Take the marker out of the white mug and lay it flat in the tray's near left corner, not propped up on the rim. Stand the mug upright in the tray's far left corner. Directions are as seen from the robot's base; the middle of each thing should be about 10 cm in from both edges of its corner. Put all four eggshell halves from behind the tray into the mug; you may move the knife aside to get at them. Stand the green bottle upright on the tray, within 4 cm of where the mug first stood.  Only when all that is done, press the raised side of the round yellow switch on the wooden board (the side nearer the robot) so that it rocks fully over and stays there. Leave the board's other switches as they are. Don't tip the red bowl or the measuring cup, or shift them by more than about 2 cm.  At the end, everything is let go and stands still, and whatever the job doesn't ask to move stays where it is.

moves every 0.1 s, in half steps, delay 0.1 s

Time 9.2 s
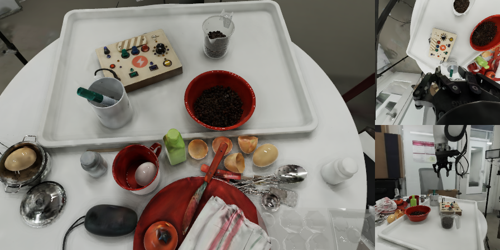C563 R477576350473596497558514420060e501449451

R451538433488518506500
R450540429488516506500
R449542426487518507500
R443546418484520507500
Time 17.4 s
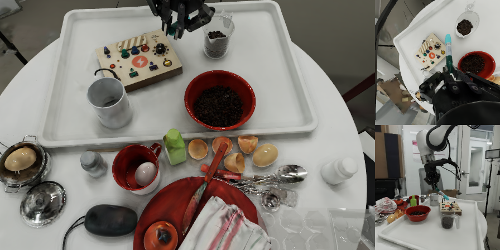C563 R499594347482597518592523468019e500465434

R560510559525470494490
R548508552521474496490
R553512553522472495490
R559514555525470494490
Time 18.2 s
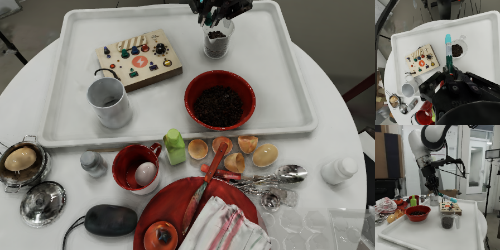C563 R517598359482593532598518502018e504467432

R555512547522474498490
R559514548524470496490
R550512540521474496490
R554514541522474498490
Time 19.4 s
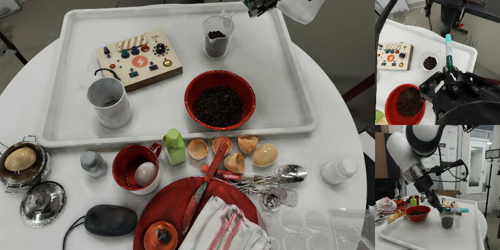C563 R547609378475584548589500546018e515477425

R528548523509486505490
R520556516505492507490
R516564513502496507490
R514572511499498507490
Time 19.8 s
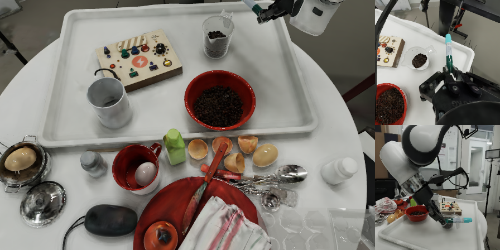C563 R553618382473582551586497550018e519484422

R509566508499498507490
R506564502497500507490
R501558496495500509490
R496550492492502509490
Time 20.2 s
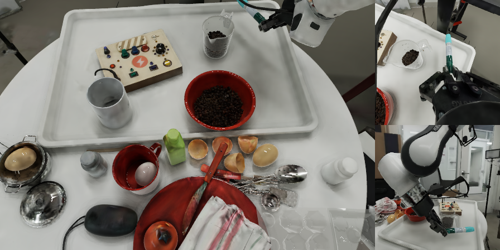C563 R556626385474581553586494551018e520490420

R493544492492502509490
R492536494491502511490
R491530492493502512490
R489528491493500512490
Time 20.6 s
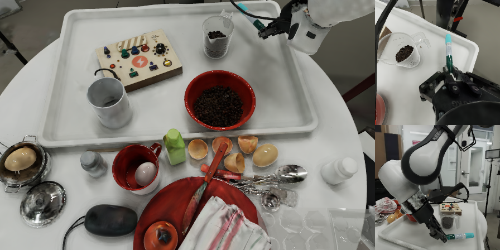C563 R557631385474581553586494551018e521494419

R488528490494500511490
R488528490494500511490
R486528492492500509490
R486522492492500509490
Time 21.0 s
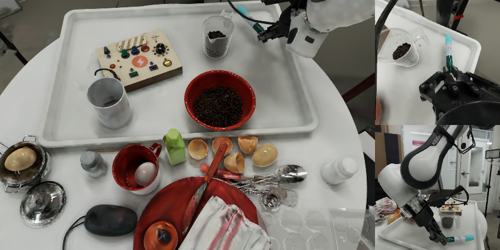C563 R557634385474581553586494551018e522496418

R486516492492500509490
R486512492494500511490
R486508492494500511490
R487508494494500511490
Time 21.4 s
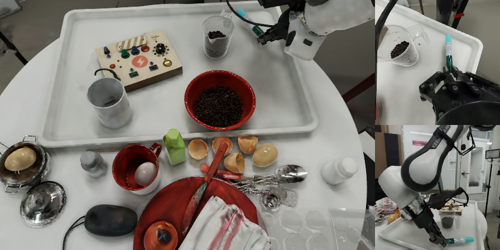C563 R557635385474581552586495551018e522497418

R490506497494500511490
R494504498495500506490
hold
hold
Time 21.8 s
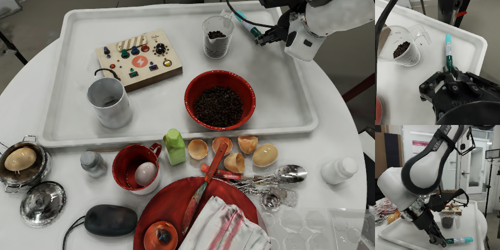C563 R556637384470581550586500551018e524498418

R496498499
R496498499
R496498499
R496498499
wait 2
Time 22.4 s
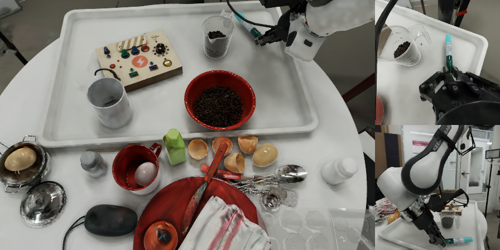C563 R556637384470581550586500551018e524497418

R497498503
R499498504
R499498504
R499498504501500498524
R499498504501500498524
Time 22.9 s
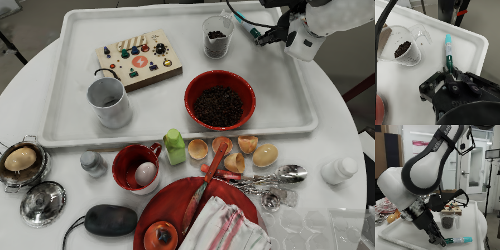C563 R556637383470581550586500551018e524497418

R499498504501500498524
R502498504501500498516
R503496503500500500507
R504496501
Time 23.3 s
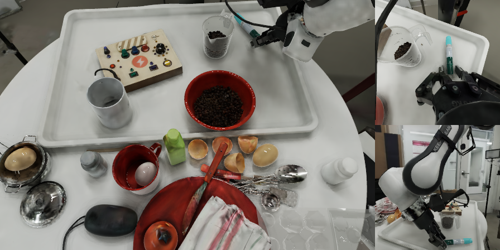C563 R555637384470581550586500551042e524497418

R506496499
R506496499
R504498501
R504500501
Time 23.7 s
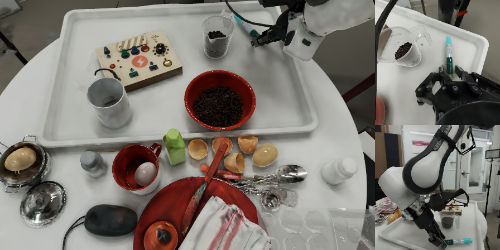C563 R555636384470581550586500551042e524497419

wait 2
R504472498
R504444495
R506400492
R506364492
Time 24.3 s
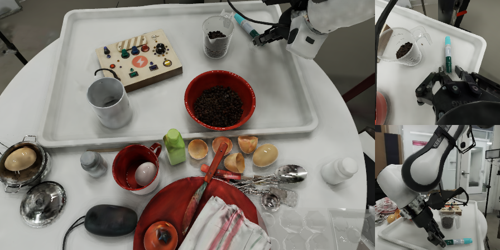C563 R557632382470582549586501551042e524493420

R498342490
R489334488503502500500
R458354476497508497500
R429378464492512494500
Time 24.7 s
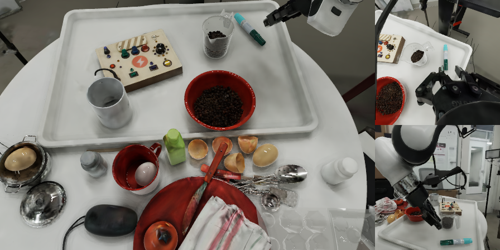C563 R557610378470583547586502550042e522481424

R409420460489516494500
R402454462489516491500
R409482463486516492500
R440498475491510492500
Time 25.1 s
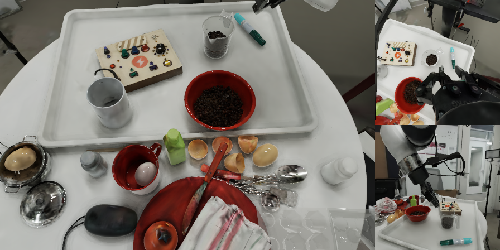C563 R543599370476587543590504543042e515472428

R444500473489510494500
R442498466488510493500
R430496456485512493500
R442494466489510494500
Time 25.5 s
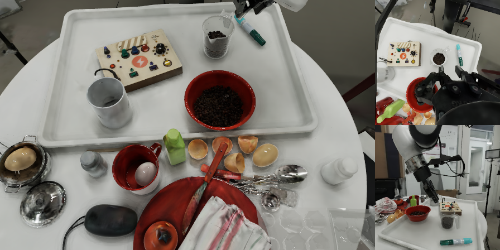C563 R535599365480590538593505538042e510470430

R436492464488510493500
R435494460485512493500
R427494454483514492500
R442494466488510493500
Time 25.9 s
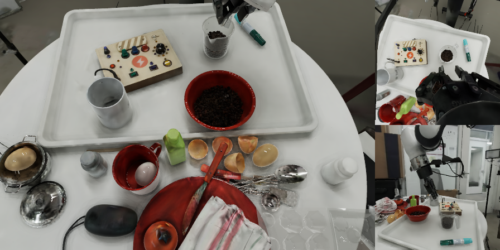C563 R525599359484593533595506531042e506468431

R440494467488510493494
R438494463488512493494
R428494455485512493495
R444496465488510493500
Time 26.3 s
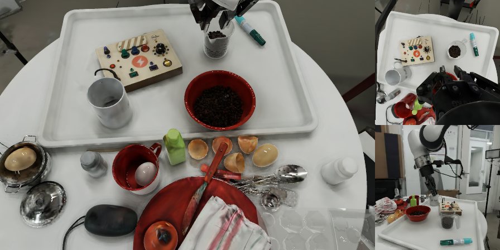C563 R515598353487595527597506525036e502467432

R440496462488510493500
R437496457486512492500
R428494449483512492500
R443494459488510493500
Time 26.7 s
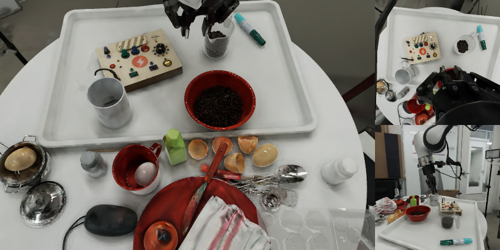C563 R505597348491597521598505519036e498467433

R440494457488510493500
R436496451485510493500
R428496442483512492500
R442498454488510493500
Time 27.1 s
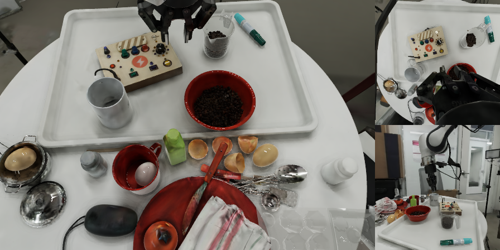C563 R496596342494599514599504513036e494467434

R436502451488510493500
R434508445488510493500
R426512435485510493500
R443514446488508493500
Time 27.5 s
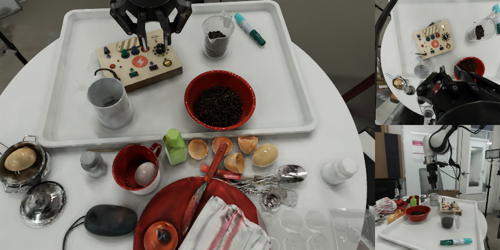C563 R486595337496600507600503507036e490468434

R443526446491506492500
R448532450492506494500
R449534449492504494500
R452534451494504495500
